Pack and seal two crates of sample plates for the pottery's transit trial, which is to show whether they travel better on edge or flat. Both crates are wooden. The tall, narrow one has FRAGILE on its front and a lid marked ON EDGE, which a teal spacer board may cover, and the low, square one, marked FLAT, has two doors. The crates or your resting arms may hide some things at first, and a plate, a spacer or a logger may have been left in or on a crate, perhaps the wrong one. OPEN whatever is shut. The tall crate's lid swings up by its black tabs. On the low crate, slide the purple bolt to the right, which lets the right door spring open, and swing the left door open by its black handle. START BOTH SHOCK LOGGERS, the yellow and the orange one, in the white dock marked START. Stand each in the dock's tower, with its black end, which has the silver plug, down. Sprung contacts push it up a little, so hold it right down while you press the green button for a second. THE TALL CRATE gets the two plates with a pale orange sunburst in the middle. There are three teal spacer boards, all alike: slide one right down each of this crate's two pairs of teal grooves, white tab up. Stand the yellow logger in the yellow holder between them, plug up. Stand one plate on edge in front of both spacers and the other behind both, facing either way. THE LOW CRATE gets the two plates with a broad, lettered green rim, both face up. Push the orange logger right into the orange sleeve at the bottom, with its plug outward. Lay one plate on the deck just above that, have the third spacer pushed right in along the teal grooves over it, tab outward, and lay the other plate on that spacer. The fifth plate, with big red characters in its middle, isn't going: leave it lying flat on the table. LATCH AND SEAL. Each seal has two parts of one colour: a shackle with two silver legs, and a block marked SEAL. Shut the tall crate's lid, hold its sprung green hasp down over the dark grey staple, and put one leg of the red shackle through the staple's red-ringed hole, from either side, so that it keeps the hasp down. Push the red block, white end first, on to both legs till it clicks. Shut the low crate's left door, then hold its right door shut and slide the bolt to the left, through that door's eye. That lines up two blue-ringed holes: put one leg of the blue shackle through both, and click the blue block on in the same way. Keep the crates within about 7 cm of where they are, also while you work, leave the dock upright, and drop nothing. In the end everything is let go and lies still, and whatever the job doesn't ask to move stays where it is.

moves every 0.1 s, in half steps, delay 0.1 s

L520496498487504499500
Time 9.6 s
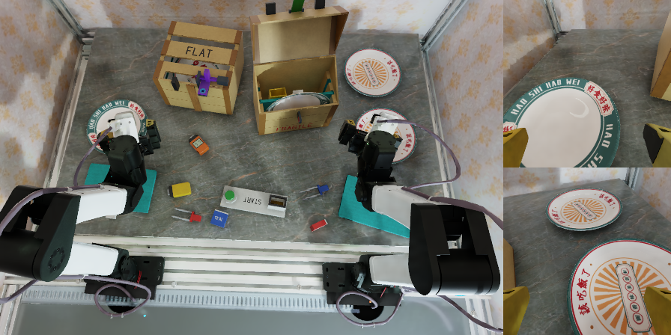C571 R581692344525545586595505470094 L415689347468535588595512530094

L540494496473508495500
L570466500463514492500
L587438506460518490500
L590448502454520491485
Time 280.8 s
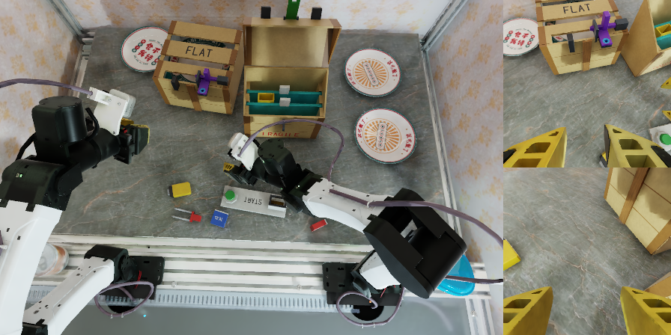C571 R486689322428551546551494586055 L439649326530568567592497462030

R426468479511444504500
R429474478511444504500
R434480474509444505500
R434480474509444505500
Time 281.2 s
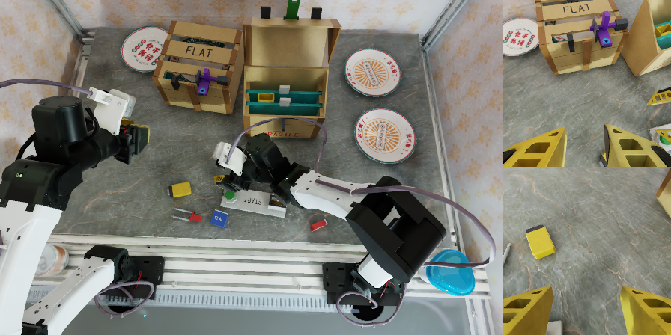C571 R477694315420556522526499596055 L439649326530568567592497462030

R436480475509446508500
R439476477509448508500
R451470489510460511500
R458468496512466512500
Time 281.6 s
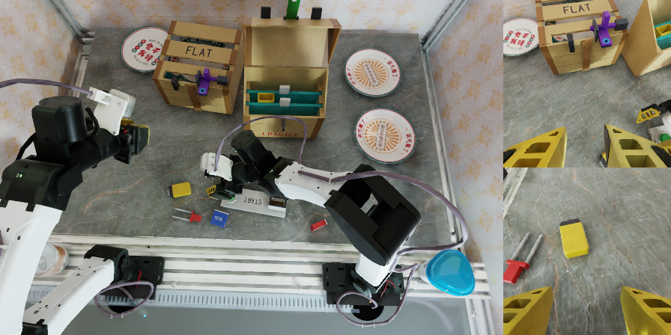C571 R470699308419559499502505600055 L439649326530568567592497462030

R461468502512472512500
R459468506512474512500
R460466509513478513500
R465462512513480513500
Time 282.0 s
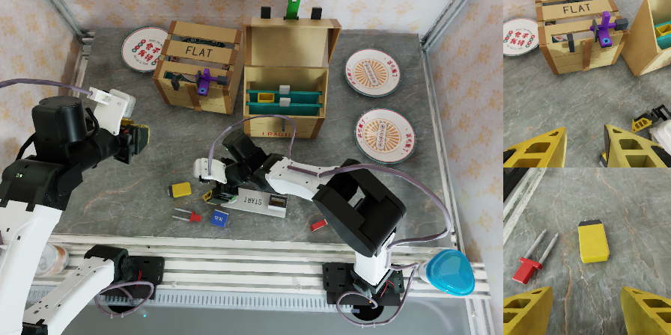C571 R467701305421559487489508599055 L439649326530568567592497462030

R468464518515486514500
R467464524515488514500
R466468526516492512500
R465466528518492513500
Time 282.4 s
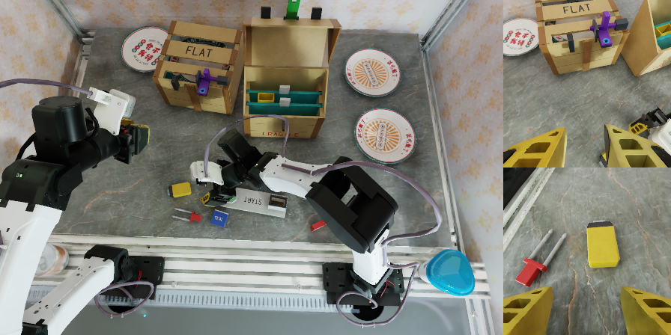C571 R465703303422560481483509598055 L439649326530568567592497462030

R469462528517494515500
R473458530517496515500
R474456531517496515500
R474454531517496515500
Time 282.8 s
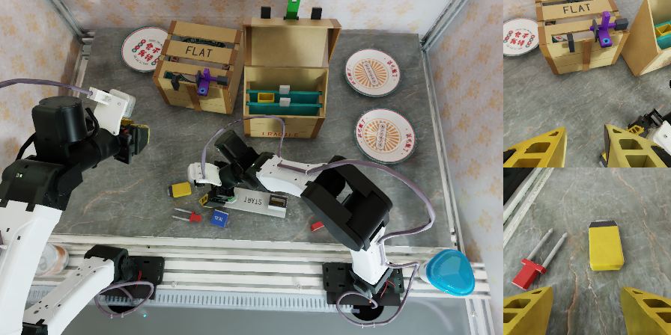C571 R464704303423560480482509598055 L439649326530568567592497462030

R476454532517496515500
R476456532517498515500
R479462527513498513500
R489474519510498511500
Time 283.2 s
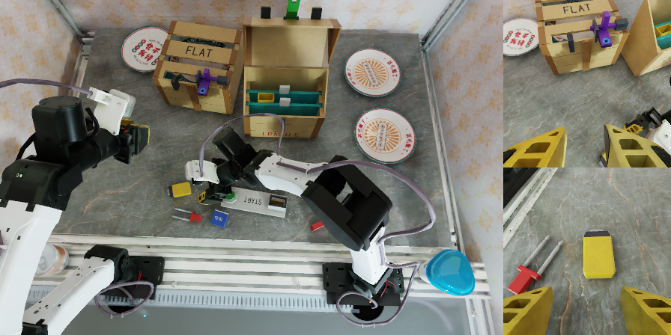C571 R462702304421559481480505598055 L439649326530568567592497462030

R492482514508500507500
R495488509506500506500
R495488509504500505500
R496490507
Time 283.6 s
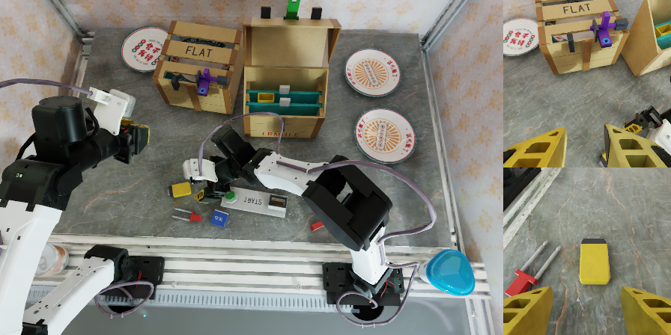C571 R461700305420557481479502598055 L439649326530568567592497462030

R497490505
R499494506
R500494504
R501496503
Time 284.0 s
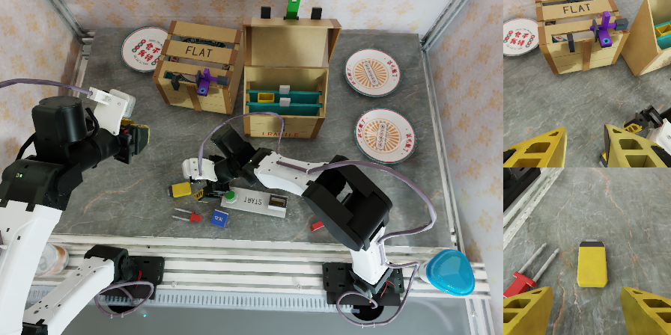C571 R460699305420557482479501598055 L439649326530568567592497462030

R501498503
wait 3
R490510513502506501500
R481520524505510503500
R478524524505512503500
R480540518501510498500
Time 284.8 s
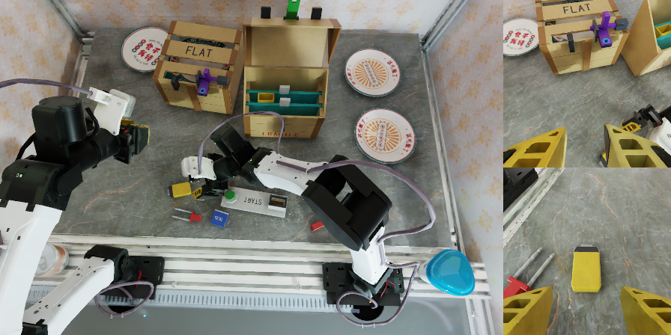C571 R459698307418554484479498598055 L439649326530568567592497462030

R483548509499510495500
R485548505500508493500
R488542504500508493500
R489538498498506492500
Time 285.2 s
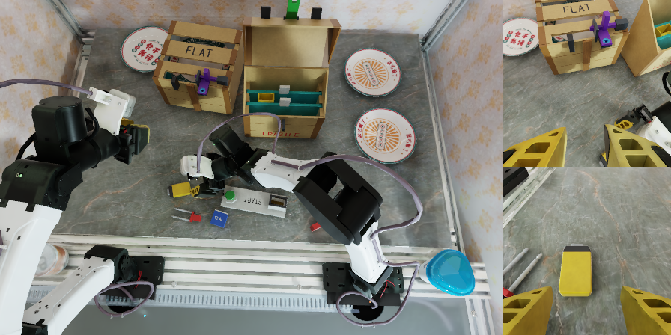C571 R457702309417553485481498598055 L439649326530568567592497462030

R491534492498504492500
R490536485496500491500
R491538480496498491500
R493540480495498490500
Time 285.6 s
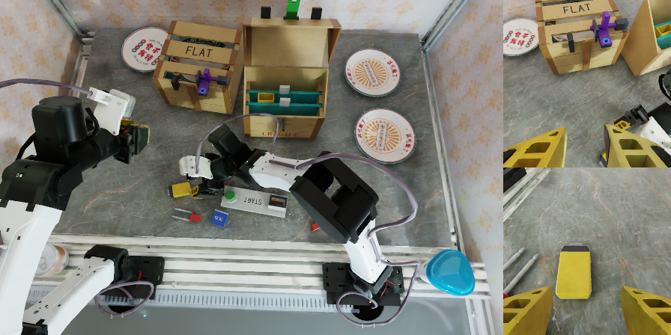C571 R456703309417553485481498598055 L439649326530568567592497462030

R497536482495500490500
R499534483496500491500
R499532486495500492500
R499530486495500492500
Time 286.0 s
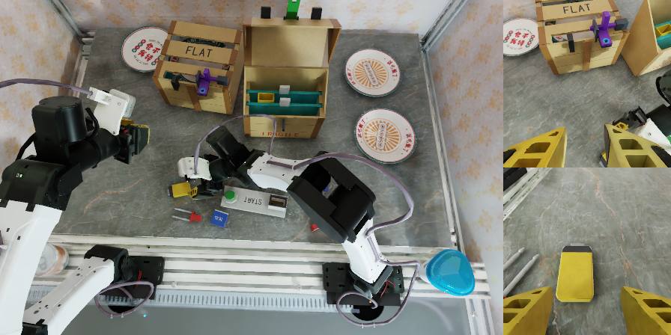C571 R455704308417554484481498598055 L439649326530568567592497462030

R499530486495500492500
R499530486495500492500
R500526488497500493500
R500518493499502495500
R501508498
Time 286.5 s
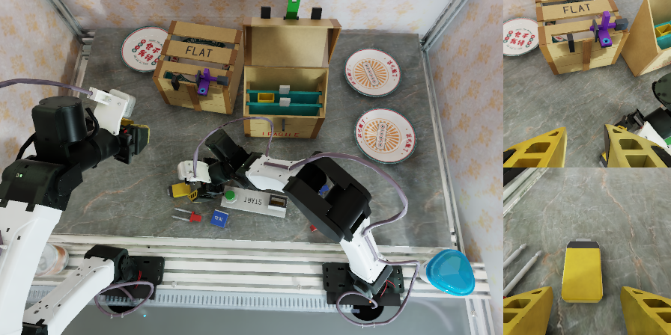C571 R455707307418555483479500598055 L439649326530568567592497462030

R503504502
R503504502
R503502502
R504502500
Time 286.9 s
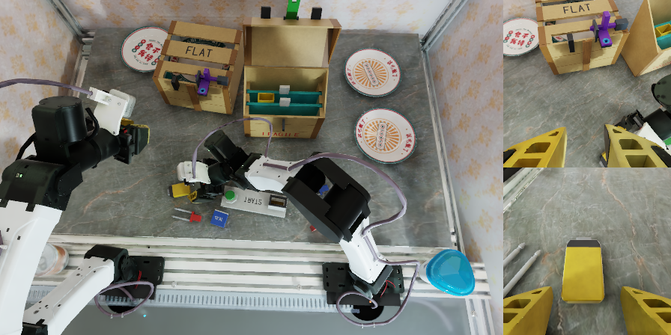C571 R455708307419556483480500598055 L439649326530568567592497462030

hold
hold
hold
hold
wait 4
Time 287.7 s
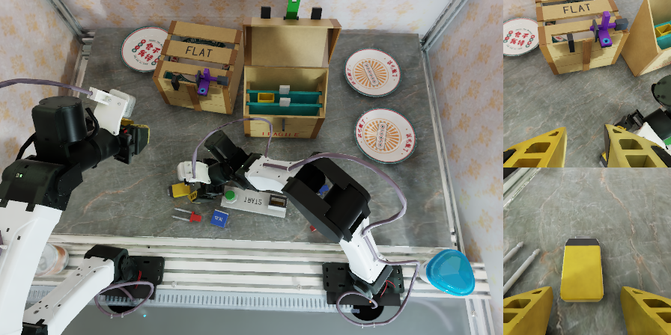C571 R455708307419556484481500598055 L439649326530568567592497462030

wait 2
R499496502
R510516495498500496500
R520538486492500493500
R520536486492500493460
R513530489494500494460
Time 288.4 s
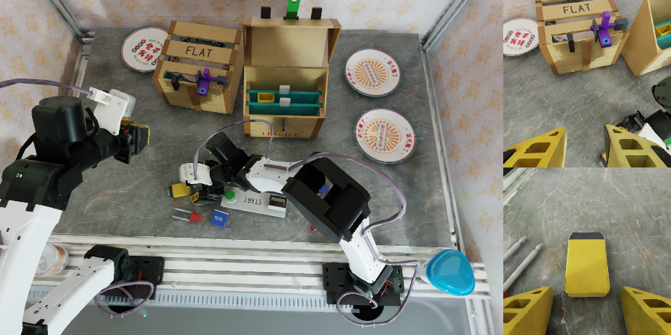C571 R456709306419556484481501598046 L439649326530568567592497462030

R514530488493500491463
R514528488493500491468
R513530489493500491468
R513530489493500491468
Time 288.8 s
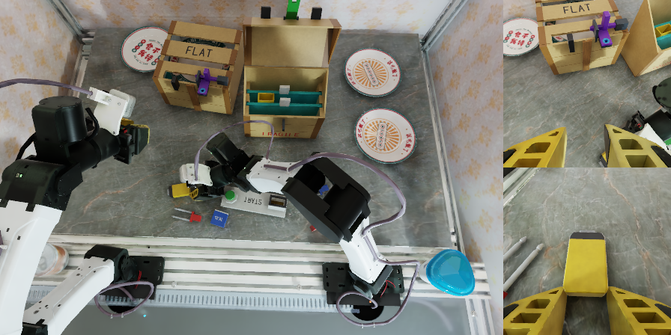C571 R456709306419556484481500598033 L439649326530568567592497462030

R511498490493500491490
R508468491495500492490
R504446493496498495490
R526428495504492489490
R544412501515486486490
R548402506523482486490
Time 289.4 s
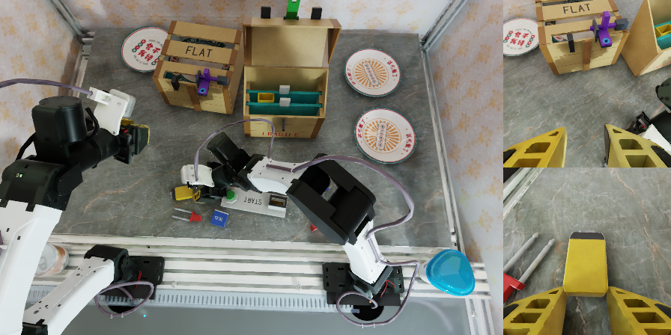C571 R460707302424562480478506597033 L439649326530568567592497462030

R555394510533478485490
R564398510536474482490
R552420506530478485490
R556424501531476484490
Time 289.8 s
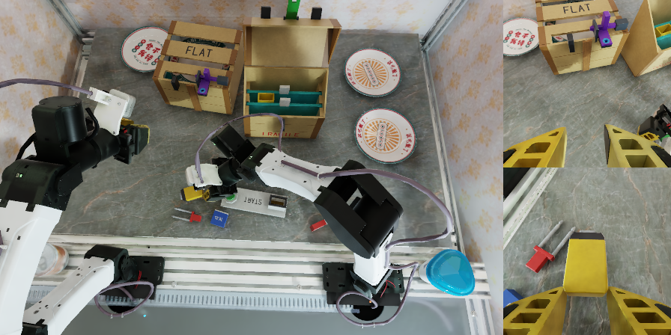C571 R468698302431570480470497595033 L439649326530568567592497462030

R563424500533474480490
R570416500538472476490
R572406504542470476490
R569410497542466476490
